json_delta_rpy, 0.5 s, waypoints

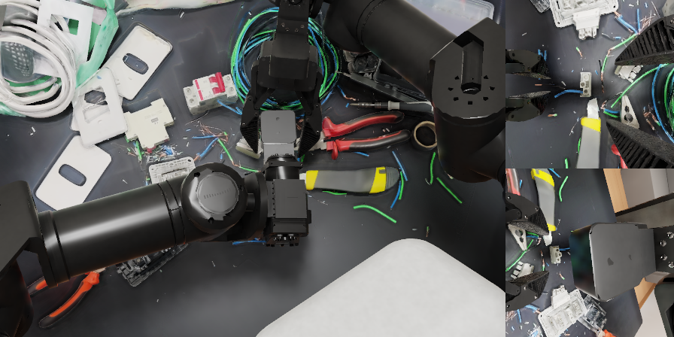R 375 -47 75, -65 29 -71, 41 91 0, 58. L 273 -8 19, 0 1 -100, -29 -96 -1, 19. Camera 161 61 1077, 19 -6 -98, -31 -95 0

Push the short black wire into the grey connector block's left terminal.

{"right": {"position": {"x": 0.8, "y": -0.4, "z": -0.2}, "rotation": {"roll": -0.1, "pitch": 0.2, "yaw": 0.1}, "grip": 0.62}, "left": {"position": {"x": -1.1, "y": 0.1, "z": -9.7}, "rotation": {"roll": 0.0, "pitch": 0.1, "yaw": 0.0}, "grip": 0.20}}
